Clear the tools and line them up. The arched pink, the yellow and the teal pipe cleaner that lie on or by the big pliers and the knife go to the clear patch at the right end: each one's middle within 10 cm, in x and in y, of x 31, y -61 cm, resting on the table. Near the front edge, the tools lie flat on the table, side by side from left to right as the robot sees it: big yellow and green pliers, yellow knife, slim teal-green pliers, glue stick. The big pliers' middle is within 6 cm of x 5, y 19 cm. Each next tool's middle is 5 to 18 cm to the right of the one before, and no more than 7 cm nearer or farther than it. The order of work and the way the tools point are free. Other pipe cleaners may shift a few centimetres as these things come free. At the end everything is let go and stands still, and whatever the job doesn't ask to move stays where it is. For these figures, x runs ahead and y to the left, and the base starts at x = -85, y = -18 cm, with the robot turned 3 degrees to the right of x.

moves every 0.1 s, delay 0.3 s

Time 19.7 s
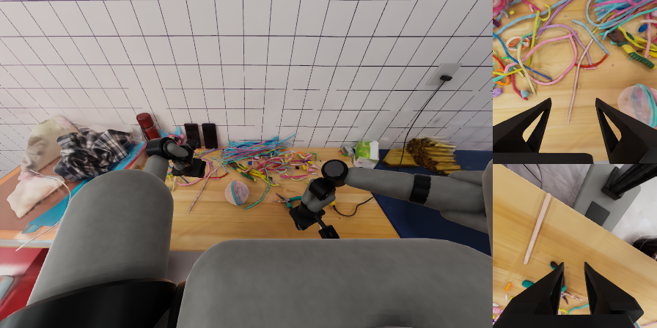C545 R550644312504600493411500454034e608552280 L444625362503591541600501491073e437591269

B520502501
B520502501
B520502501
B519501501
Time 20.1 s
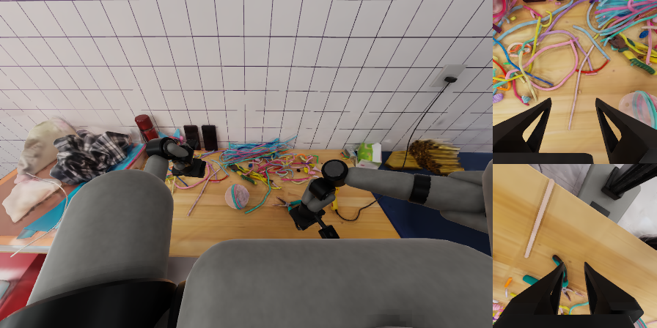C546 R547650312504600493412500453034e606559280 L441632361503591541600501491073e434598269

B519501501
B519501501
B519502501
B519502501
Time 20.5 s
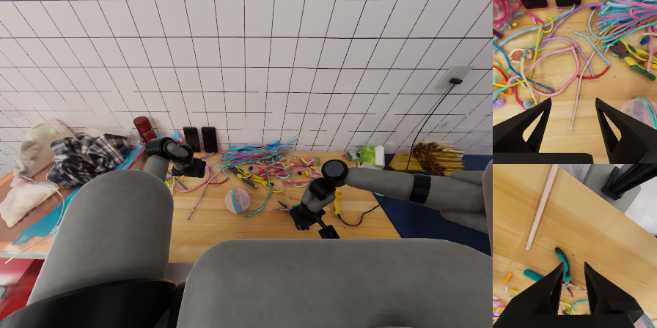C545 R549644312504600493411500454034e607552279 L443625362503591541600501491073e436591270

B519502501
B519502501
B519502501
B514501501
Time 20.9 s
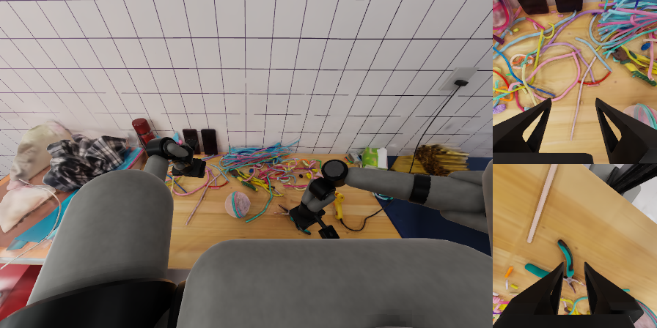C545 R550646309504600493411500454034e609555276 L444628359503591541600501490073e437594267

B509501500
hold
hold
hold
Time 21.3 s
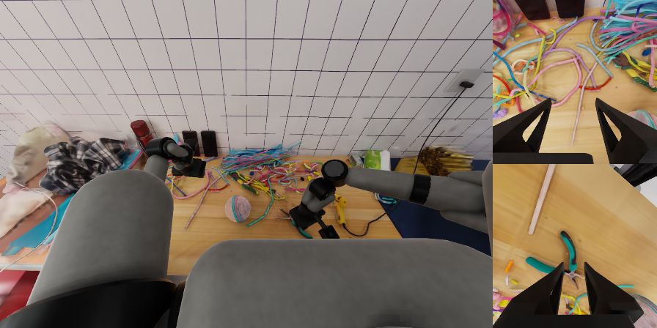C545 R549643309504600493411500454034e608551276 L444624359503591541600501491073e436590266

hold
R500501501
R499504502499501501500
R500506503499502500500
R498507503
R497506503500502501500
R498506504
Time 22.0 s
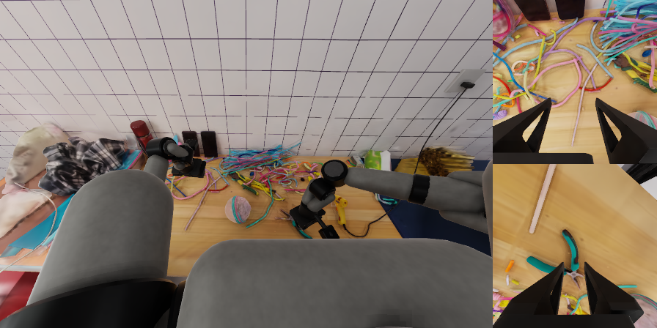C545 R549647309504600493411500455034e607555276 L443627359503591541600501490073e436594266

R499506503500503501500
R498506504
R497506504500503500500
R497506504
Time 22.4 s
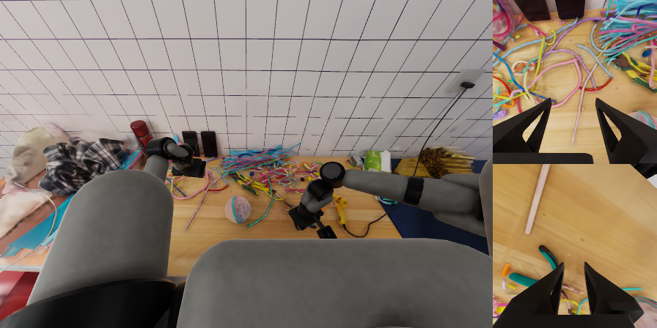C545 R549650310504600492410500456034e606557277 L443627359503591541600501490073e436594266

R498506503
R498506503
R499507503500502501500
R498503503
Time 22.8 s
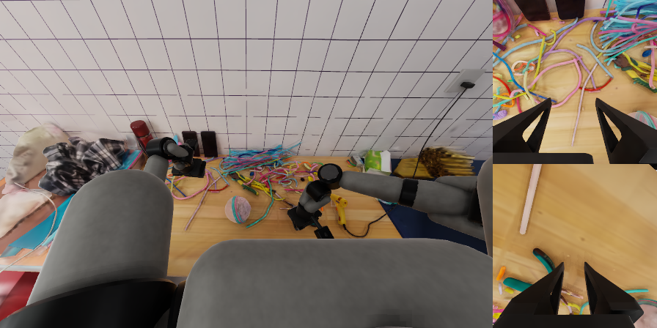C545 R549653311503600491409500458034e605559277 L443627359503591541600501490073e436594266

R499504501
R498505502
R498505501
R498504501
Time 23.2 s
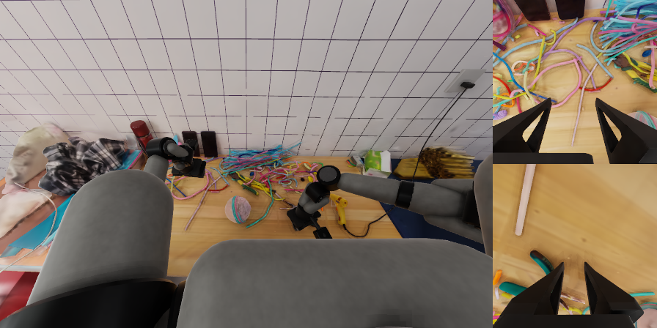C545 R549655311503600491409499459034e605561277 L443627359503591541600501490073e436594266

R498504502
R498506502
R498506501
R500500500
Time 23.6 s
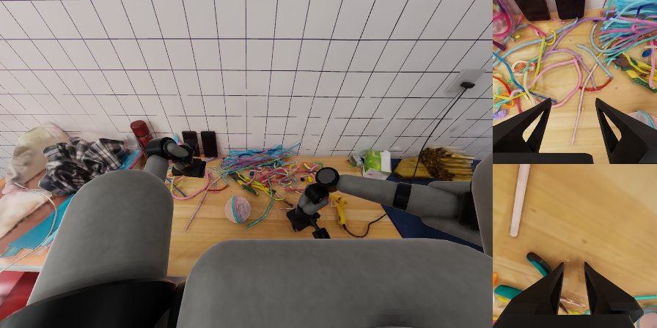C545 R549657311503600491409499459034e604562277 L443627359503591541600501490073e436594266

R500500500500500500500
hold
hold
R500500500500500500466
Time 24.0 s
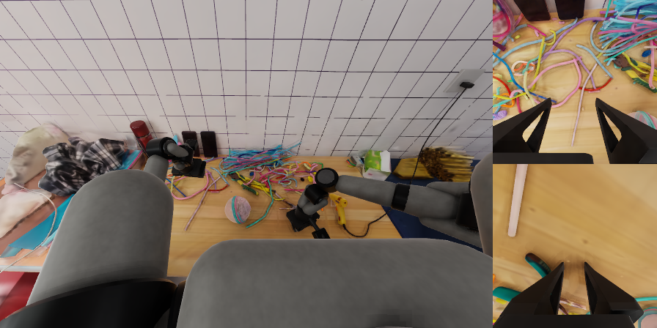C545 R549658312503600491409499459034e604563277 L443627359503591541600501490073e436594266

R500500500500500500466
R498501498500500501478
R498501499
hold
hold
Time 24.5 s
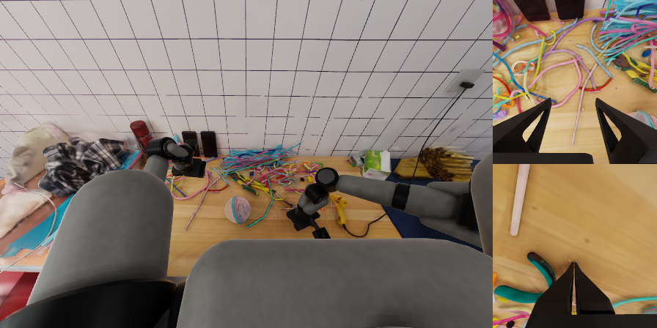C545 R549658312503600492409499459001e604563277 L443627359503591541600501490073e436594266

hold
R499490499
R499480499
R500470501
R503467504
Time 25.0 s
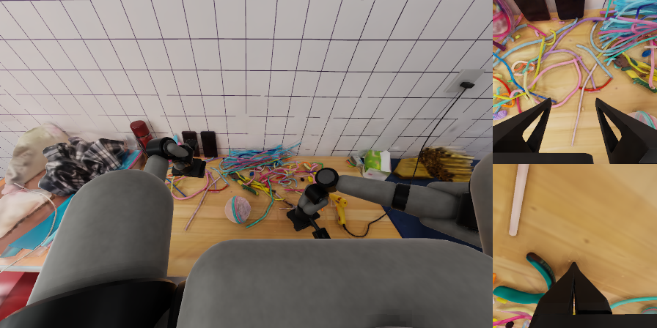C545 R549658312503600492409499459000e604562277 L443627359503591541600501490073e436594266

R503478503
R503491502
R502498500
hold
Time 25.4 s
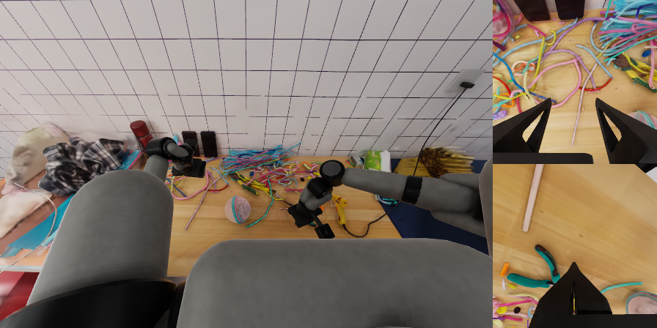C545 R548648312502600492409498459000e606557277 L443627359503591541600501490073e436594266

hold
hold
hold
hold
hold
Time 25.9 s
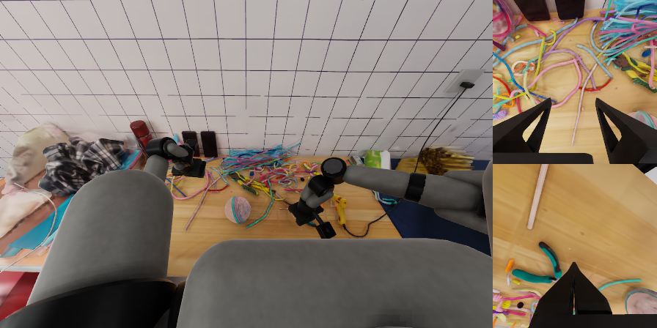C545 R549647312502600492409499459000e607556277 L443627359503591541600501490073e436594266

R505499509500500499535
R508499516500500499535
R509498519500499500528
R503495516501499501508
R503497513
R503497511
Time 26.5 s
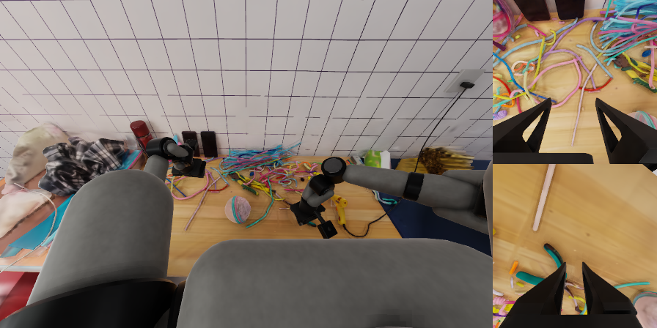C545 R551648314504599491409500460030e606556278 L443627359503591541600501490073e436594266

R504497513
R503497511
R503497511
R503497510
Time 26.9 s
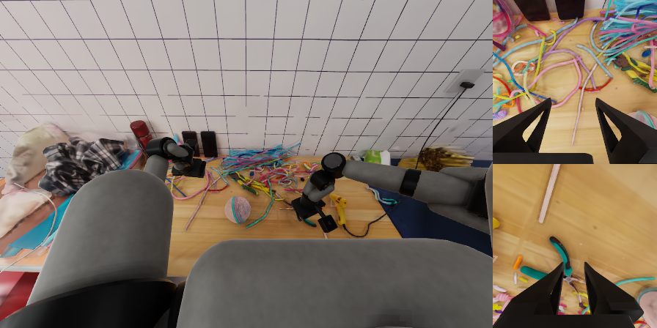C545 R553648318503600491409499459034e605556279 L443627359503591541600501490073e436594266

R503497510
R501496508
R499496505
R499496504
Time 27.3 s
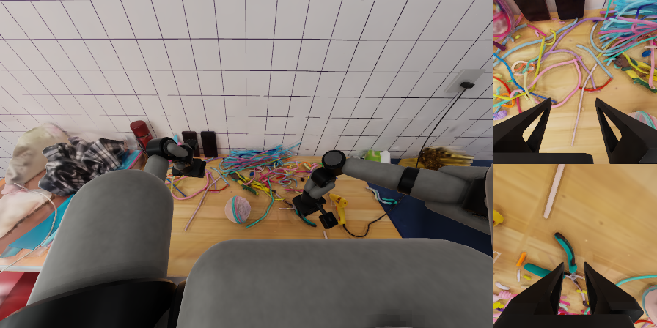C545 R555648321503600491409500459034e604557280 L443627359503591541600501490073e436594266

R499497504
R499497503
R499496503
R500497503
R500498502
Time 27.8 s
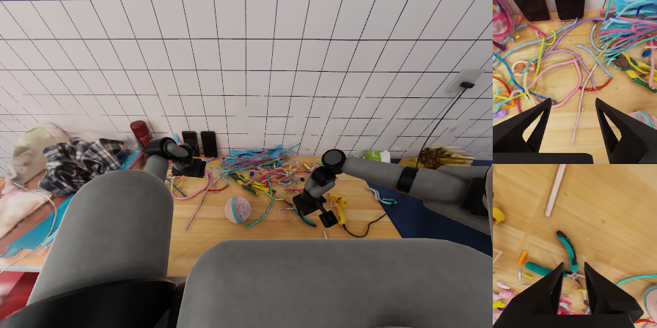C545 R555648322503600491409499459034e604557280 L443627359503591541600501490073e436594266

hold
hold
hold
R500502501500499499500
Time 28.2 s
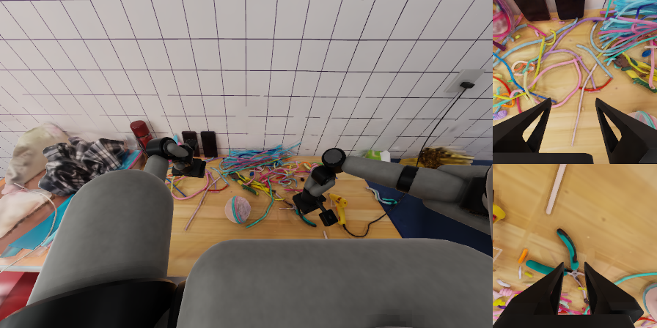C545 R555647322503600491409499459034e604557281 L443627359503591541600501490073e436594266

R500505501
R500507501500499500500
R501507501
R501508499499499500500
R500509499
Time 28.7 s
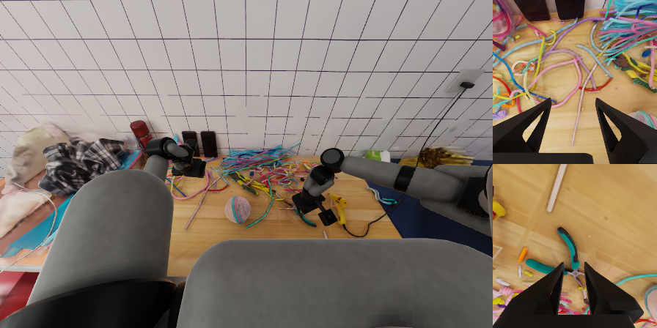C545 R555648324504600492409501458034e603558281 L443627359503591541600501490073e436594266

R499508500500499500500
R500507499
R500507498
R500508498e497499503
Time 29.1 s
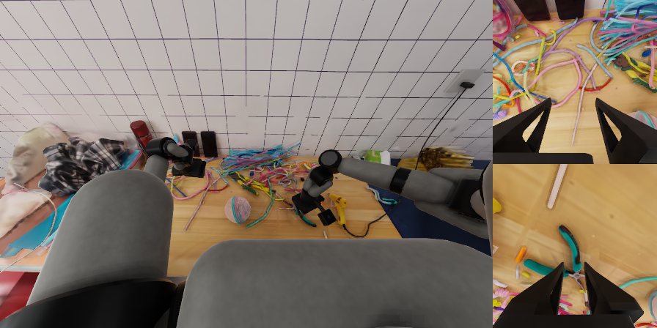C545 R555651325504600493410501456034e602560281 L443627359503591541600501490073e436594266

R500507498e497498503
R500507497
R499506501
R499508500
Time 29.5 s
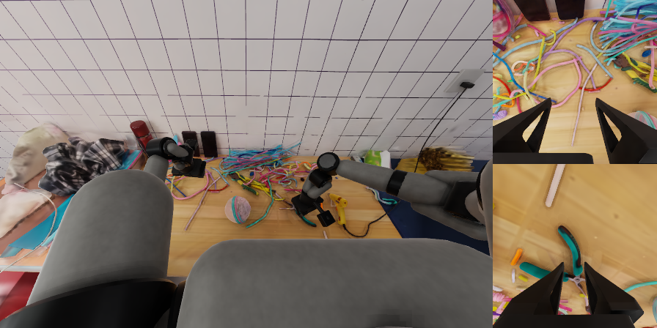C545 R556654324504600492410500456034e602562282 L443627359503591541600501490073e436594266

R499508499
R498508498
R499507499
R499507500
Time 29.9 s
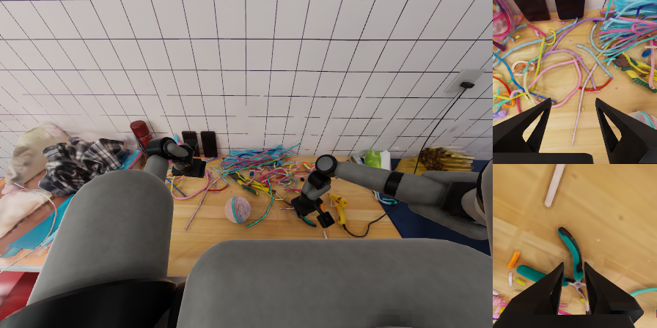C545 R556656324505600492411501455034e601562282 L443627359503591541600501490073e436594266

R499508500
R500500500
R500500500500500500500
hold
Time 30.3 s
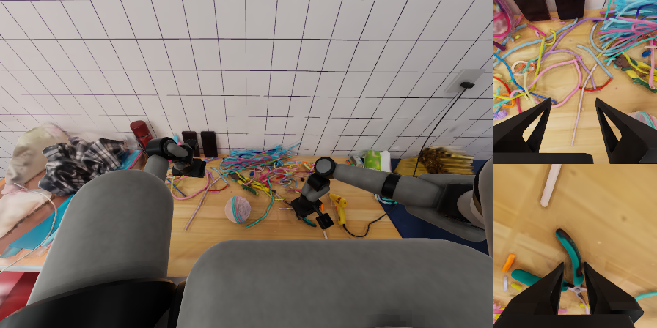C545 R556658324504600492411500455034e600564282 L443627359503591541600501490073e436594266

hold
R500501500500500500466
R500501500500500500465
R502501500500500499479
R501501499500501500484
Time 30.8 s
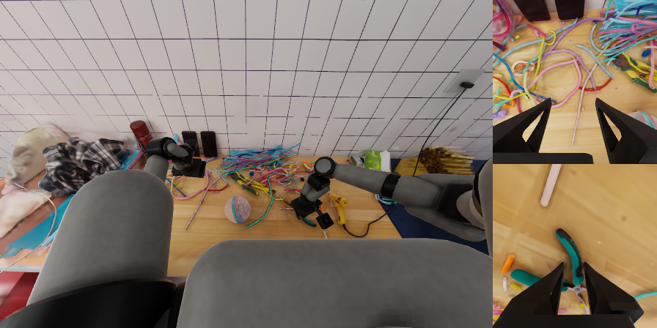C545 R556658324504600492411500455028e600564282 L443627359503591541600501490073e436594266

R501500498500501500484
R500500498500500500484
R500491499
R499480499
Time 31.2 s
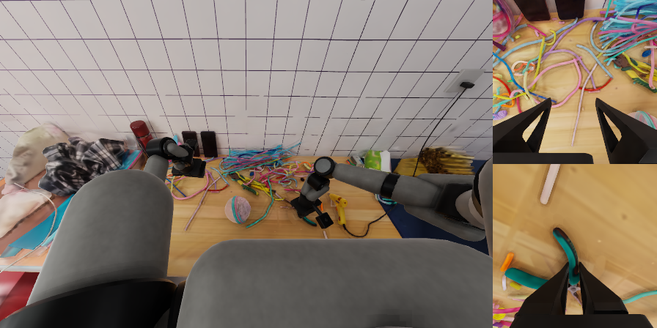C545 R555658325504600492411500455017e600564282 L443627359503591541600501490073e436594266

R500470500
R501464504
R502477503
R502490501
R500497499
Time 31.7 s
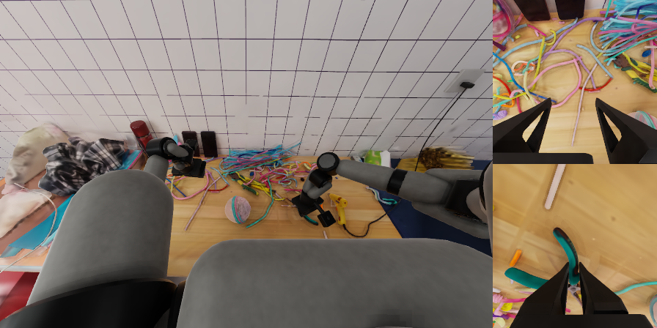C545 R555651324503600491410499455017e602560282 L443627359503591541600501490073e436594266

R500498498
R499498498
R499498499
R499498499
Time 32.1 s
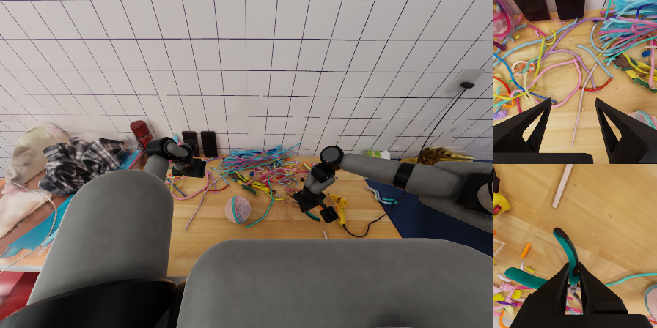C545 R556647325504600493411500455017e603556282 L443627359503591541600501490073e436594266

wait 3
R491498491500506500490
R481497482500511500490
R475497476500514500490
R477496478501515500490
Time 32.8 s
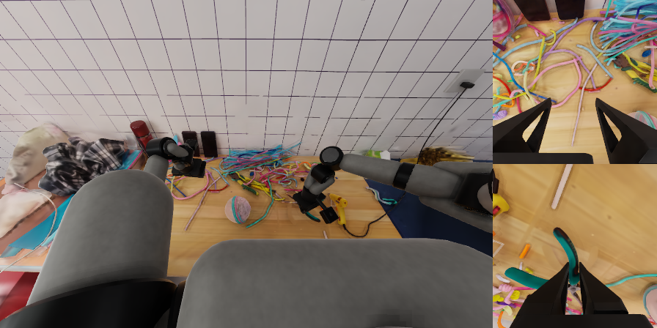C545 R555647324504600492410500456017e603556282 L443627359503591541600501490073e436594266

R483496483500512500490
R482498481500513500490
R478499478500515499490
R478499475499512500490
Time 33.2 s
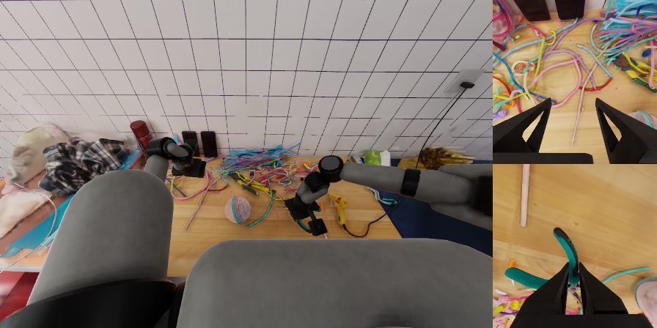C545 R545646315502600491404500473016e605554279 L443627359503591541600501490073e436594266

R479499476499512501490
R478498478500515500490
R480499478499512500490
R477500478499512501490
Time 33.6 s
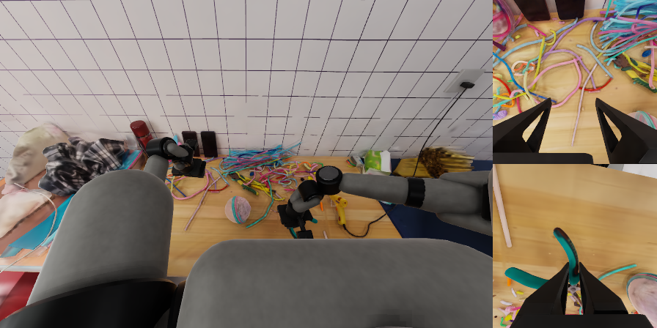C545 R537645308501600492400500491016e606555277 L443627359503591541600501490073e436594266

R474499480500515500490
R477499481500512501490
R473500484500512501490
R470500487501515500490
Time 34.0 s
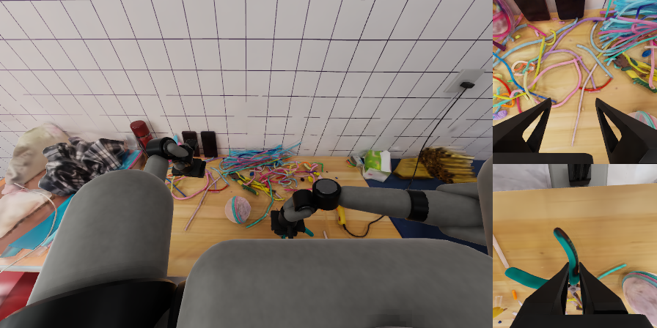C545 R528645300499600492401500511016e606559274 L443627359503591541600501490073e436594266

R472499486500511501490
R469499488499508502490e484515508
R468500494500509500490e478516513
R461499494501509500490
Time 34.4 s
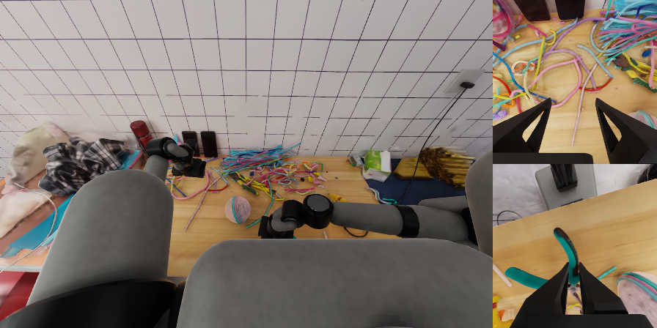C545 R518645293498600492404500529016e603566273 L443627359503591541600501490073e436594266

R473498499502505501490
R473500497501505501490
R471503499500508500490e473513512
R459501498500509501490e464516516
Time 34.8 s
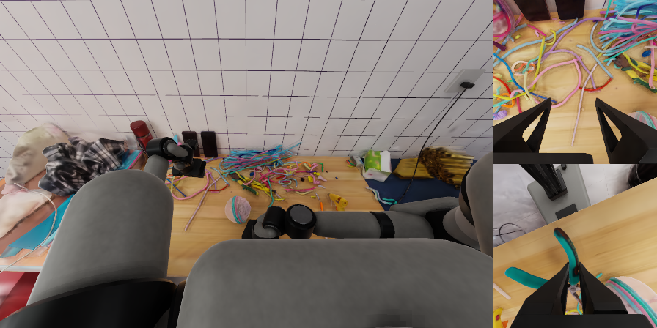C545 R506645290496600492408500540016e595574277 L443627359503591541600501491073e436594266

R471498500501505501490
R472497504501506501490
R469501503500508500490
R459501501500509501490e460508514
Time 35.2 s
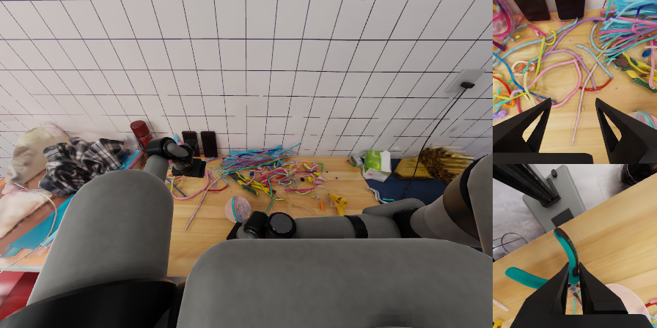C545 R495646288495600491413500549016e585580280 L443627359503591541600501491073e436594266

R471498501501505502490e472498515
R472499504502505501490
R471503508502509501490
R471502504501507501490
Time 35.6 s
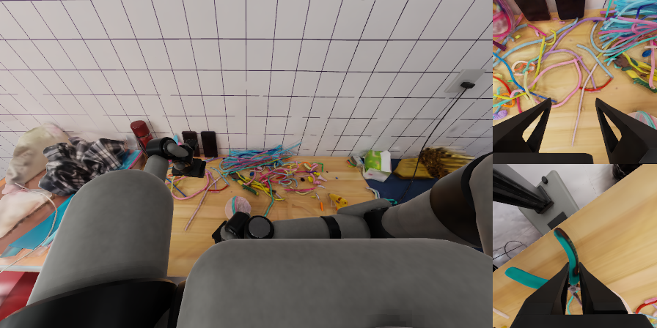C545 R483647288495599491418501557016e574584283 L443627359503591541600501491073e436594266

R478505501499503501490e478498507
R485510505e483494509
R490511506
R492506506
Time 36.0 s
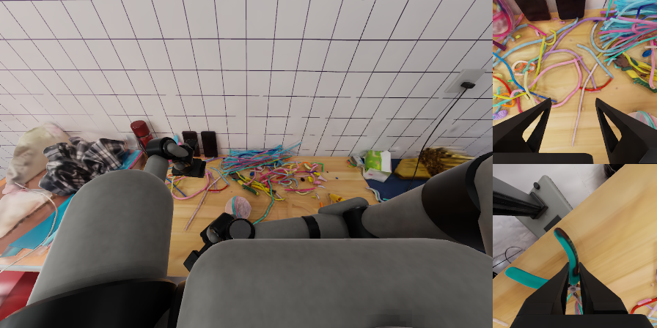C545 R474649290494600492423500564016e564586285 L443627359503591541600501490073e436594266

R493505504
R494506503
R495507502e495497503
R495505502e495495504
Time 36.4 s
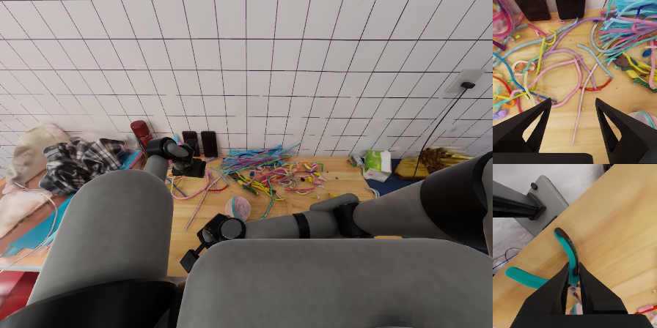C545 R471653291495600493424501565016e560585287 L443627359503591541600501490073e436594266

R496504504
R498505503
R499505502
R498502501501500501518
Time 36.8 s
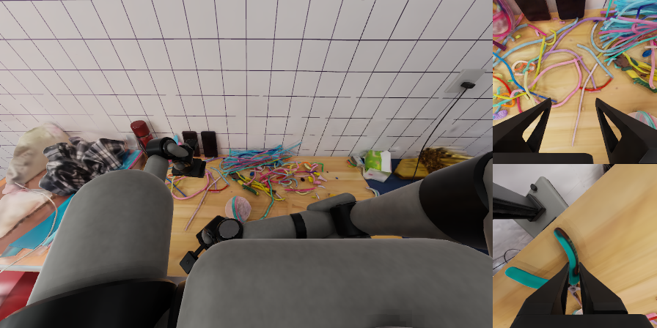C545 R470655291495600492424501565016e558585287 L443627359503591541600501490073e436594266

R498501500501500501518
R498500500501500501516
hold
R498500500
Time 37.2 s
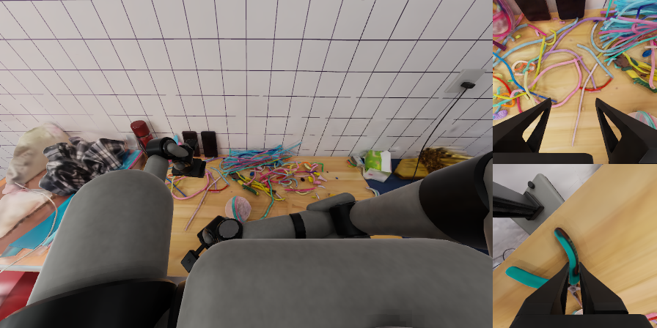C545 R470657292495600493424500565023e558585288 L443627359503591541600501490073e436594266

R498500500
hold
hold
hold
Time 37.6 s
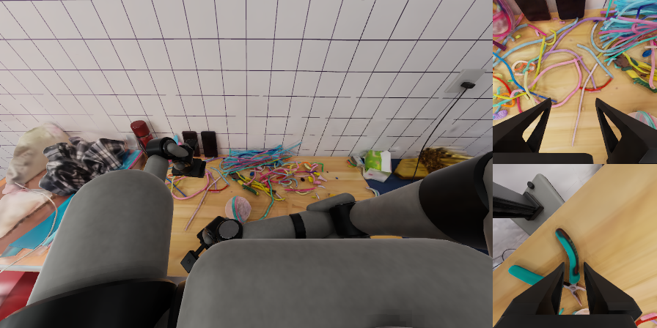C545 R470657292494600493424500565032e558585287 L443627359503591541600501490073e436594266

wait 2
R500485500
R500471500
R515462501500497500496
R532464504501495499500
R545483504501494497500e538468513
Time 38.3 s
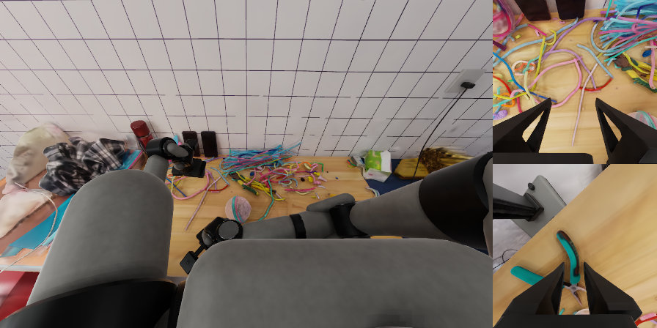C545 R469654291494600493424500565032e559584288 L443627359503591541600501490073e436594266

R546498503501494497500e536470508
R543502503502494498500
R527499504501496499500
R527499502500496499500
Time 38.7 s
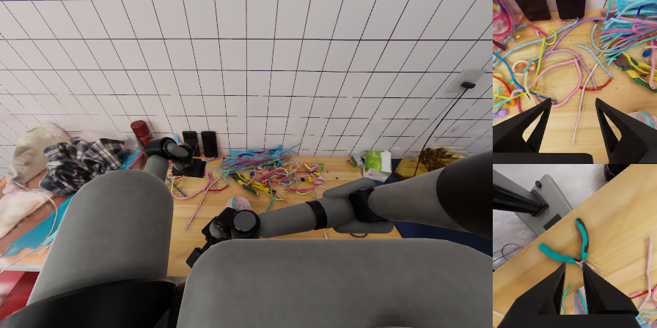C545 R479644291494600493419499559029e568576292 L443627359503591541600501490073e436594266

R532498501501495500500
R541499503502494499500
R529501502501496499500
R527499503501496499500
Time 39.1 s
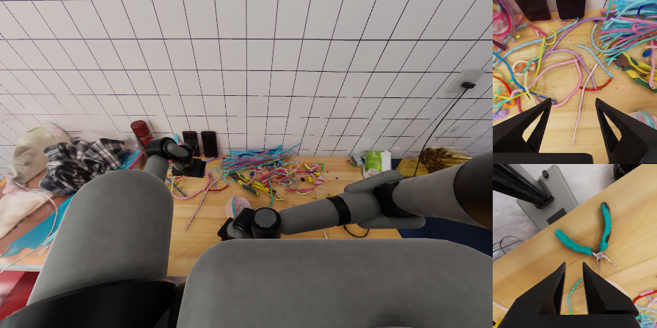C545 R491644291495600494415498553029e579570292 L443627359503591541600501491073e436594266

R531498501501494500500
R541499501501494499500
R529500503501497498500
R527498503501497499500
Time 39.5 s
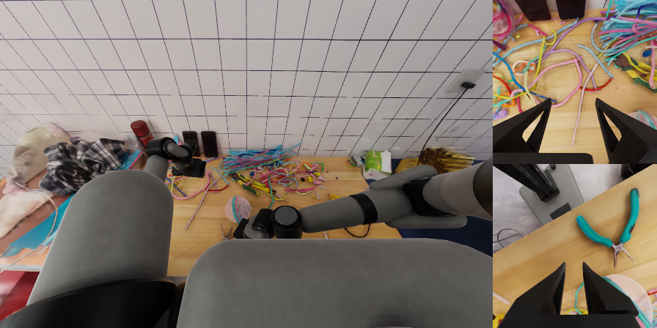C545 R503645291495600495411498546029e589563289 L443627359503591541600501490073e436594266

R530497501501494500500
R542499502501494499500
R528499504501497499500
R527498504501496499500
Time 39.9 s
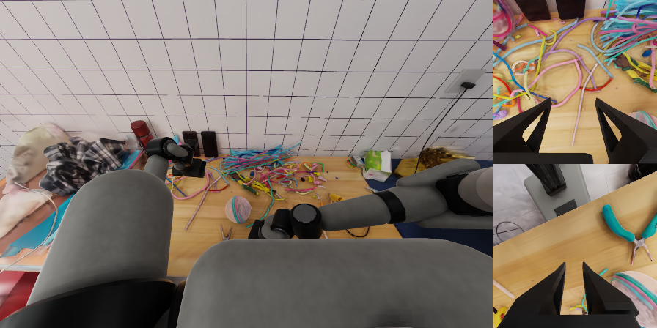C545 R514645290496600496408498540029e597555285 L443627359503591541600501491073e436594266

R530498501501494500500
R542499503502494498500
R528498504502496499500
R527498505502496499500
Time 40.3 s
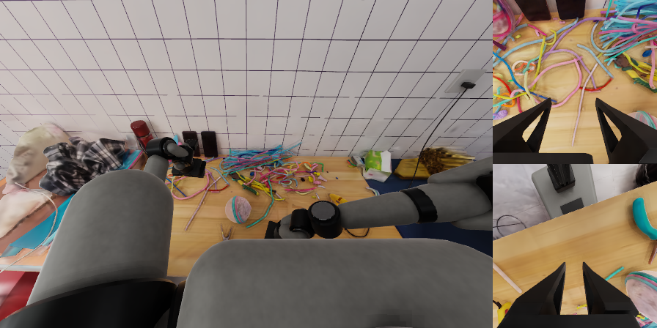C545 R526646290496600495406498534029e603547280 L443627359503591541600501491073e436594266

R532498503502494499500
R542500503502494498500
R529499504502497499500
R527498504502497499500
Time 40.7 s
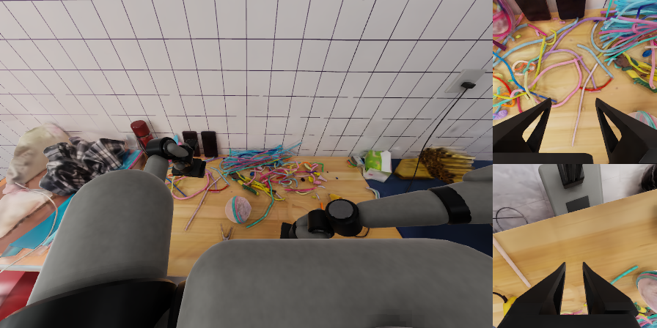C545 R537646290497600497404498526029e607539275 L443627359503591541600501491073e436594266

R532498503501494499500
R542499503501494498500
R529498505502497499500
R523497502502496499500
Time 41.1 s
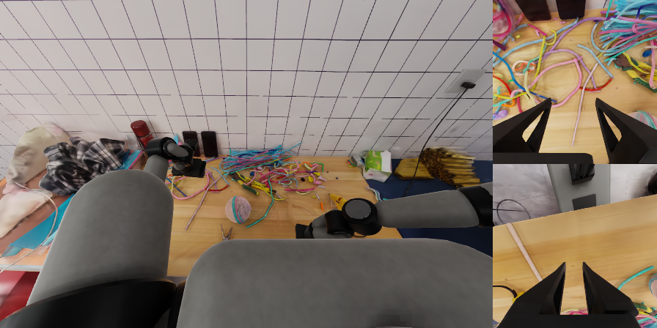C545 R548647290497600498402498520029e610533270 L443627359503591541600501490073e436594266

R523498501501495500500
R526498502501496499500
R523498504501497499500
R516498502
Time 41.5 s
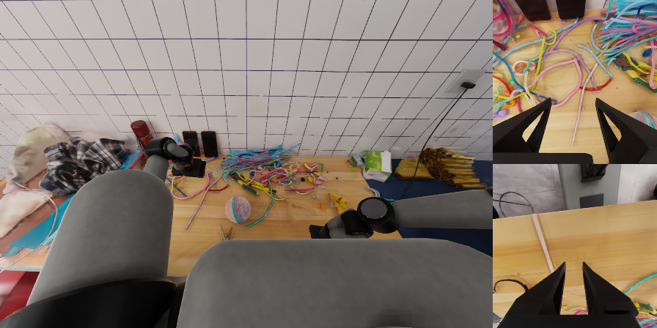C545 R559647290498600499401498513029e611528266 L443627359503591541600501490073e436594266

R512498503501499499500
R510498502501498499500
R509497502
R511498502
